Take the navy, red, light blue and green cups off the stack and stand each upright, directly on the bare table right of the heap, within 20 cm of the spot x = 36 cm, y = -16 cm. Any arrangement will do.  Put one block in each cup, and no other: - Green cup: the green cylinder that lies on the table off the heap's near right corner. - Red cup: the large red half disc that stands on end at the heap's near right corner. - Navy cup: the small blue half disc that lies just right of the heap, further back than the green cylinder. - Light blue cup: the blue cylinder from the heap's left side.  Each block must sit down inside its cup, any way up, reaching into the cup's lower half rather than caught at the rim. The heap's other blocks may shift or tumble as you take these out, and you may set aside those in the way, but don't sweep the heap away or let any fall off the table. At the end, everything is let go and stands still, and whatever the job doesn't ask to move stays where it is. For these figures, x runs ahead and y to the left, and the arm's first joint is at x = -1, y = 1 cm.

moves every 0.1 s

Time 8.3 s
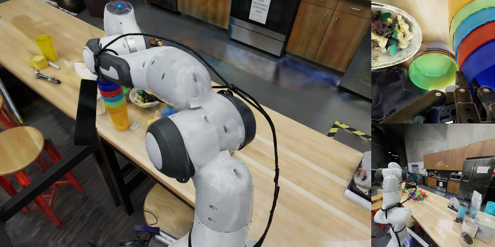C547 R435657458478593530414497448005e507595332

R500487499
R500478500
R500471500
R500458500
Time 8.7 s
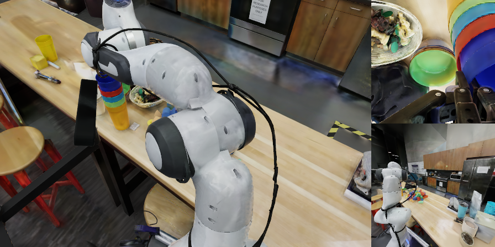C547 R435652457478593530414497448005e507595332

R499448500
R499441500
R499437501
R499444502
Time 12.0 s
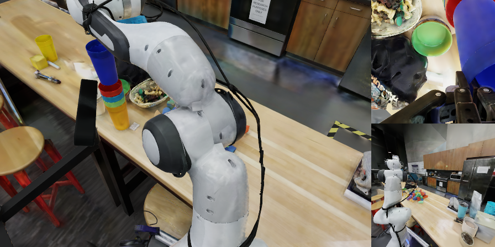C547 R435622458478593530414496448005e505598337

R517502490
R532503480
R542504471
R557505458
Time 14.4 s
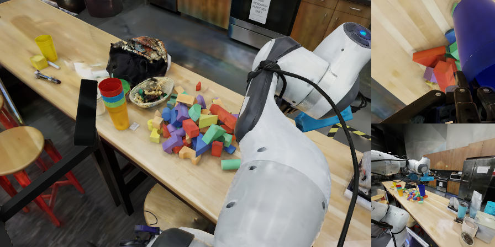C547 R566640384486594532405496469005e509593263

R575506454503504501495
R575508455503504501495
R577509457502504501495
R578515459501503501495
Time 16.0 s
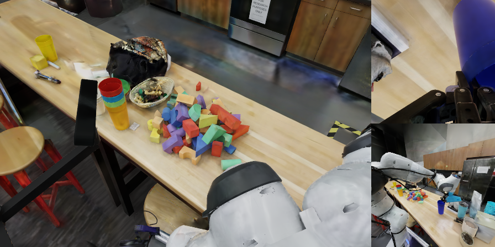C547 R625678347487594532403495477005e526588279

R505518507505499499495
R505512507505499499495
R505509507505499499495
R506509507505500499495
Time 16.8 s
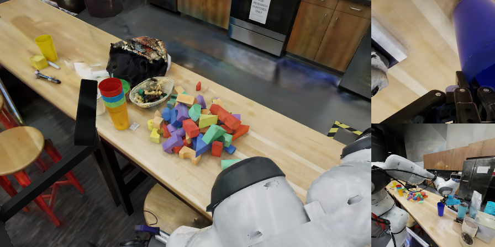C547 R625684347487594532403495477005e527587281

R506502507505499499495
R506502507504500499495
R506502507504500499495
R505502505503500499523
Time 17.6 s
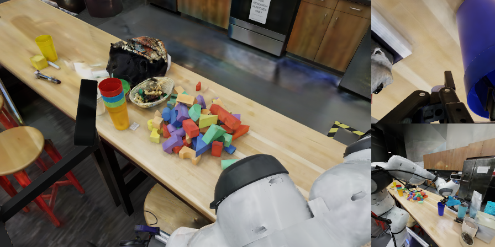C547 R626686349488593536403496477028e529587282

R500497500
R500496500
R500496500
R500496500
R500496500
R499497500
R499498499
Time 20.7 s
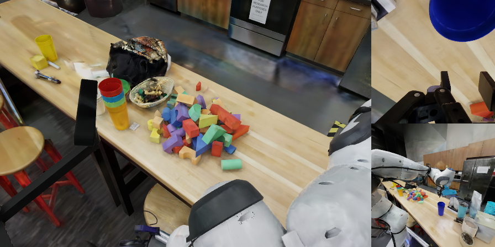C547 R614663358487593535403496475035e520589272

R426495536497499498500
R421494537497499497500
R421494537498499496500
R423495538498499496500
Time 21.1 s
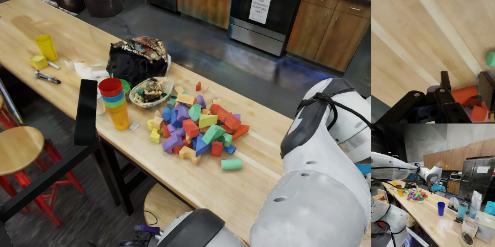C547 R588659370487594531404495473035e512592265

R425496539498499496500
R426496542498499497500
R425495545
R424494548500499499500
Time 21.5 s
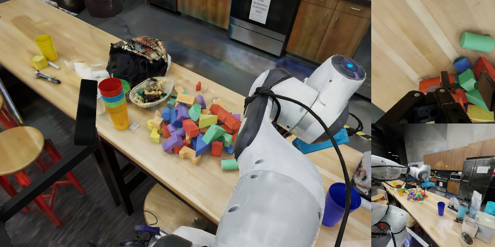C547 R565656381490596527404498471035e507594261

R423493549500499500500
R422492549500499500500
R422491550500499500500
R423489551500498501500
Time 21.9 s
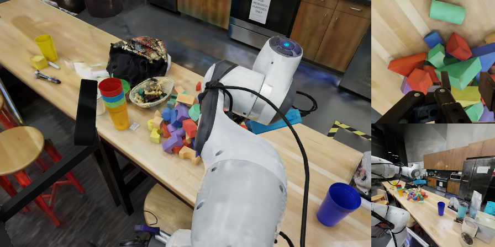C547 R539654393493596526405501470035e506594262

R424488554499498501500
R424490558498498502500
R424491561497498502500
R423493564497498503500
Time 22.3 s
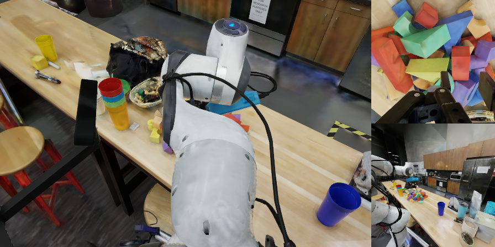C547 R516649404495597525405504468035e506591268

R421494565497498503500
R420496565498497504500
R419496564498496505500
R419497564500495506500
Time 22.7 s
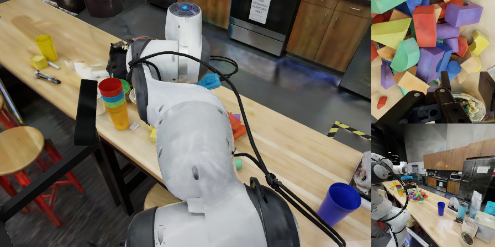C547 R491647418494597524406502465035e507587282

R420498564502494506500
R420500564503493506500
R420501564503492505500
R421502562503492505500
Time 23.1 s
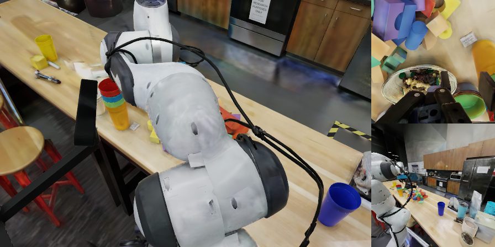C547 R466645432488596527409500458035e508586298

R423503562504492506500
R430505558503493506500
R436506554503494505500
R446506548502495504500
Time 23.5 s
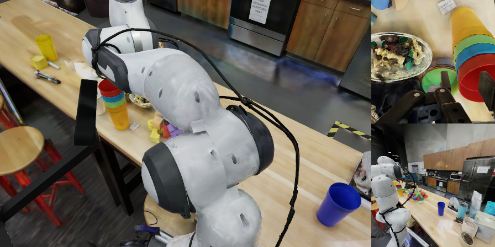C547 R446645443482594529413499451035e508588314

R453506543502496504500
R463506536501497504500
R471506531501498503500
R481506524
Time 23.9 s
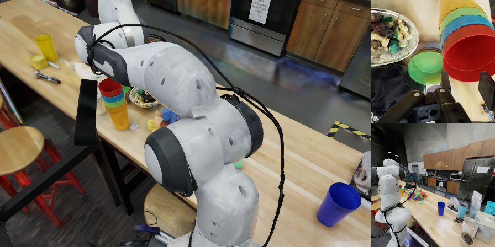C547 R436645450479593530414497448035e508591324

R487507519
R492507515
R494508513
R494508512
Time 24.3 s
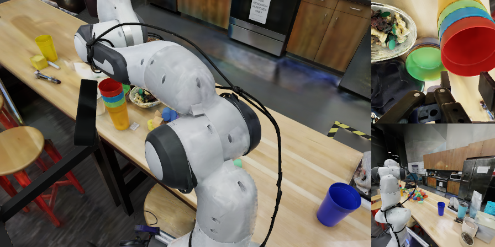C547 R435644451478593530415497448035e508592326

R494509512
R494508511
R496506509
R498503506
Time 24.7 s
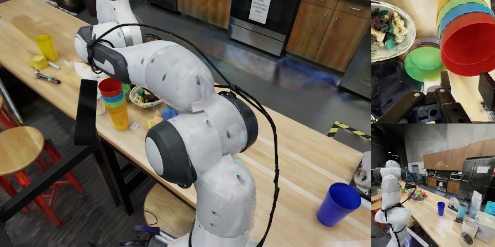C547 R433647453478593530415496448035e507593329

R500500503
R501498500
R502497498
R502498497
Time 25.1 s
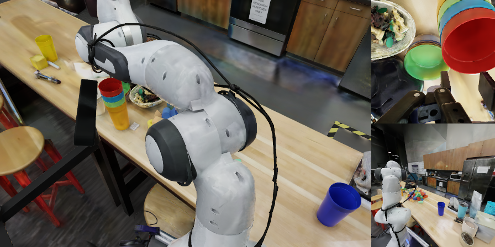C547 R433647455477593530415496448035e507594330

R502499497
R503499497
R503499497
R503499497
R502500497
R502501497
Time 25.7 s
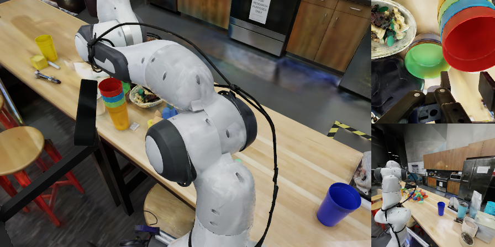C547 R433646455477593530415496448035e507594330

R502502497
R502502497
R501502498
hold
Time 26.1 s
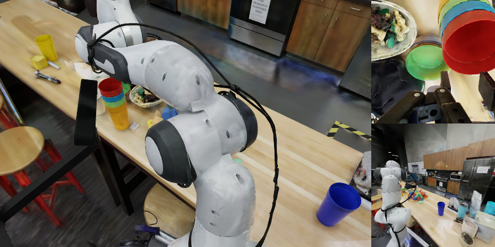C547 R433646454478593530414496448035e507594329

hold
hold
hold
R501507504
R502514506
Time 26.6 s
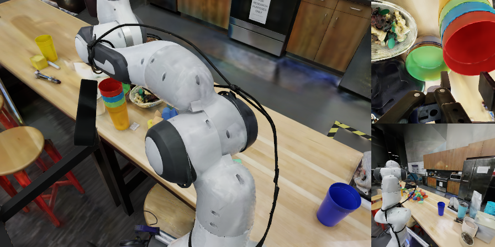C547 R434647454478593530414497448035e507594329

R504524509
R504531511
R502533510
R500533510
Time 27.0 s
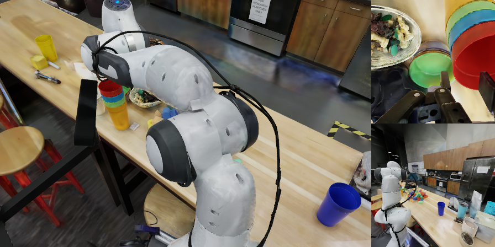C547 R435655455478593531414496450035e508594330

R499528508
R498524507
R498519506
R498516506
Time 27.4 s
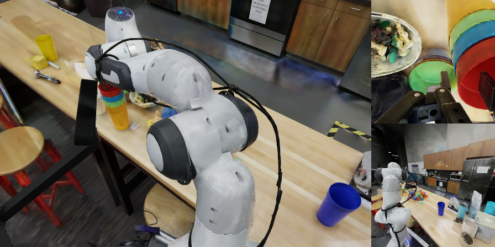C547 R436661456478593530414496450035e508594331

R498511506
R497507506
R497504506
R497503507
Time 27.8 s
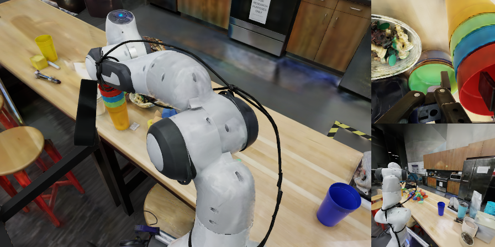C547 R436663456478593530414496450035e508594331

R497503507
R497503506
R497503506500498501465
R497502505500498501465
R497500505500498501467
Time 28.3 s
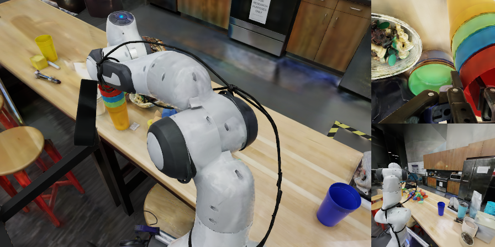C547 R436664457478593531414497449011e508595332

R498498503500499500485
R498498501500499500494
R499498500500500500494
R500498499499500500494
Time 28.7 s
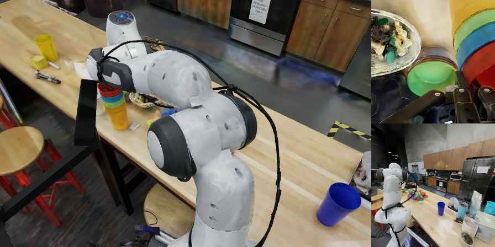C547 R435664457477592531415496448006e508595333

hold
hold
hold
R501501498
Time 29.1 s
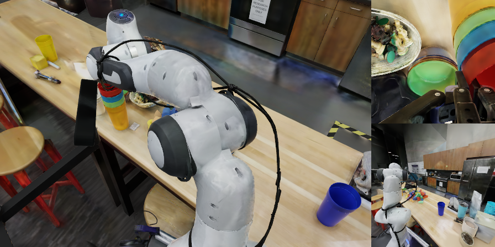C547 R435663457477593530415496448006e508595333

R500496499
R500490499
R500480499
R500472499
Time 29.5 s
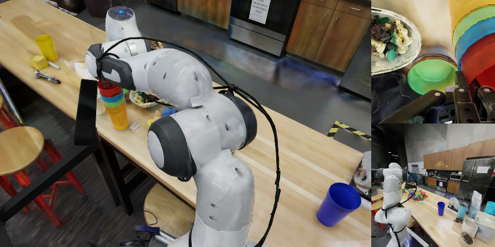C547 R435661457478593530415496448006e508595333

R500460499
R500450498
R500442498
R500437497
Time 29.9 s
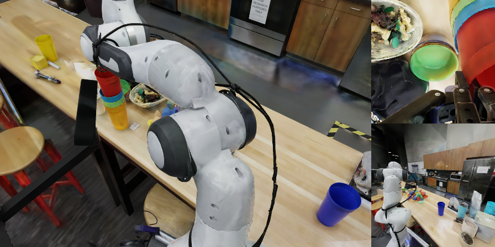C547 R435647458478593530415496448006e508595333

R499443497
R498450497
R496463498
R494474499
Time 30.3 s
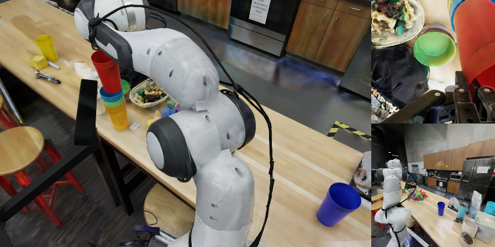C547 R437631457478593530414496448006e507595333

R493486501
R492495502
R492500503
R493502502
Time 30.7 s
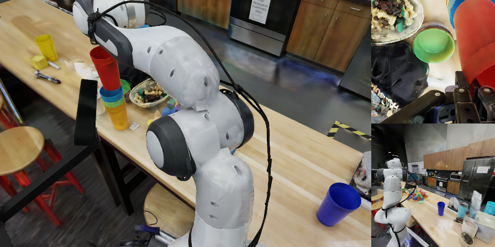C547 R437629457477593530415496448006e507596334

R493501501
R495499500
R497498500
hold
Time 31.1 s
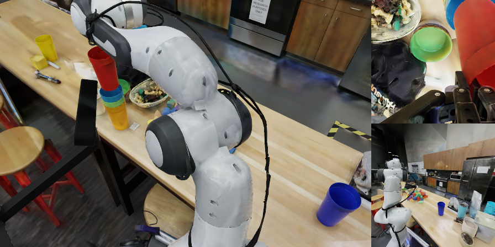C547 R435629457477593530415496447006e506596335

hold
R502500500
hold
hold
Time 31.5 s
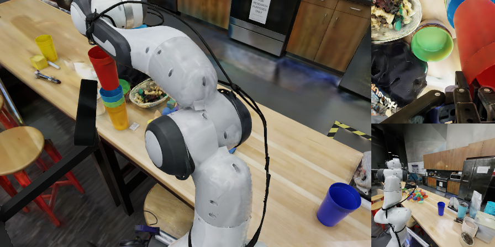C547 R435629457477593530415496448006e506596334

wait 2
R508502494
R516503489
R531505479
R545506469
R562508457
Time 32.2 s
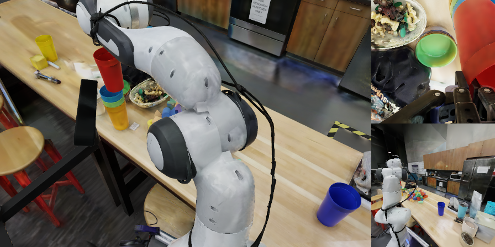C547 R442629455477593529414495449006e508594329

R575510447
R584513440
R587516437503501499494
R587518435503501500494
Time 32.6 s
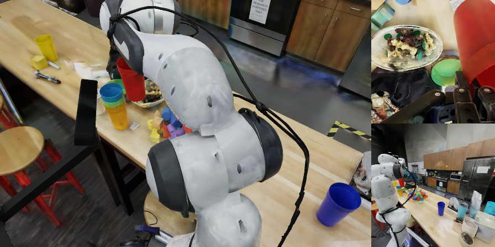C547 R465631442478594528415495448006e511587309

R585519435503501500494
R582519434503502501494
R579518434503502501494
R576517432503504502494
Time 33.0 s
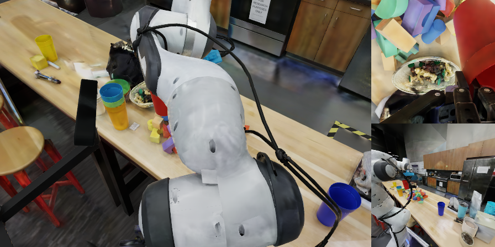C547 R490634426480594529414497450006e510586288

R573516430503506502494
R570515428503507502494
R568515426503507502494
R566515426503507502494
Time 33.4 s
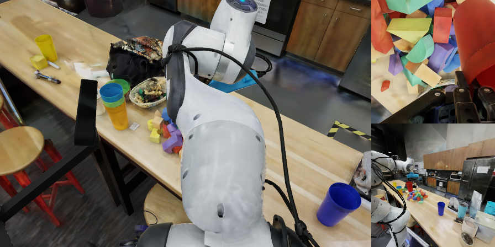C547 R513636408481593530410496456006e509590270

R566515426503507502494
R567515427502507500494
R568515428502507499494
R567515429502507499494
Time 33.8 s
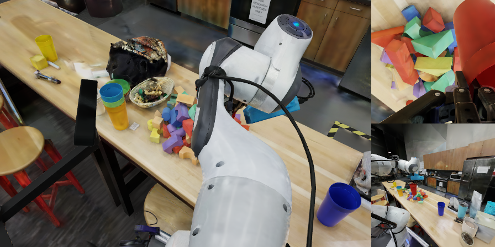C547 R536638389483593532407495465006e506597256

R565515430503507499494
R564516432503507499494
R563518433503507499494
R562524436502506499494
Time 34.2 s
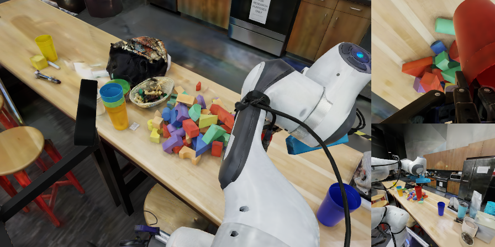C547 R559641370486593534404495474006e502602249

R561529439502505499494
R558538445
R555544450
R548548460
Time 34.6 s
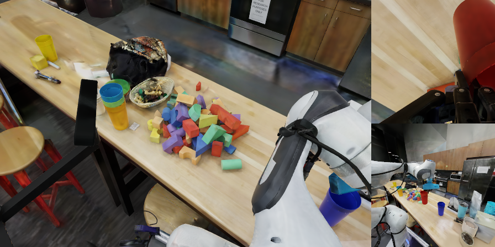C547 R579650352487593534403495478006e501604247

R544549469502498499494
R533550479502498498494
R525549486
R515550493
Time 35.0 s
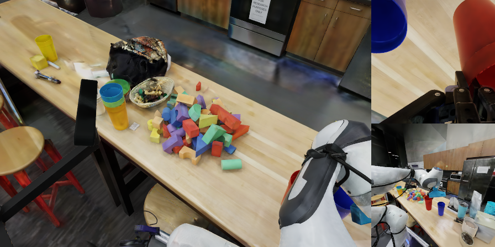C547 R590662345487592536403494478006e504603247

R508550496
R502547498
R499543499
R497534499
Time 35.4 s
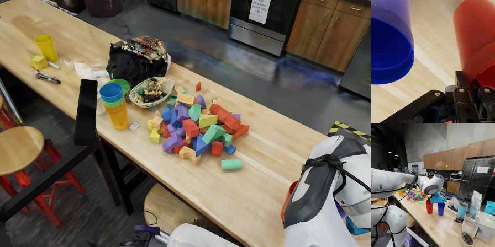C547 R592676344487593535403494478006e506601249

R497526499
R497521499501498498494
R498518499501498498494
R498518499502498498494
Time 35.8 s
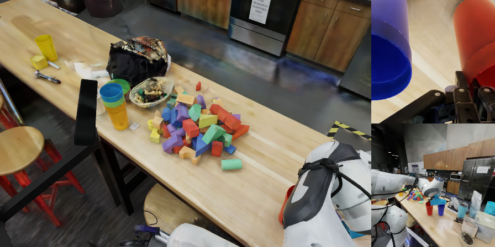C547 R592681344486593535403494478006e506601249

R498518499502499498494
R498515499502499498494
R497511500502498498494
R497508500502498498494
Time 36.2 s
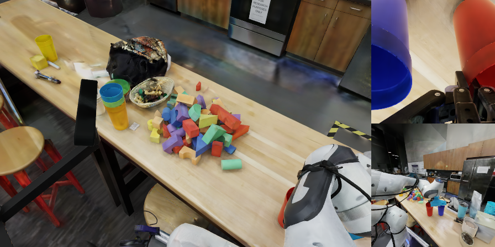C547 R592683344486593535403494478006e507600250

R498507500502498497494
R498507500502498497494
R497507500502498498494
R497506499501499498522
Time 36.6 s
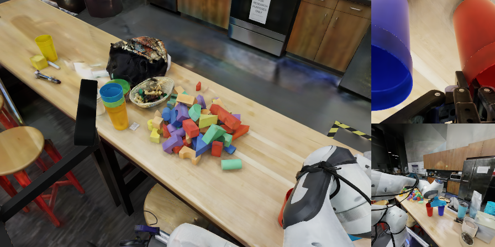C547 R592684344487593535403495476006e506600250

R497504499501500499522
R498501500501500499522
R497499501500500500509
R497497502
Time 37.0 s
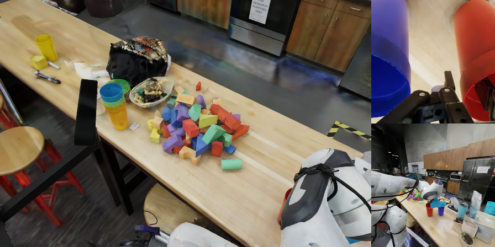C547 R592686344488593535403496476028e506600250

R498496502
R498497501
R499497501
R499498501
R499498501
R498498501
R498498501
R498498501
R499498501
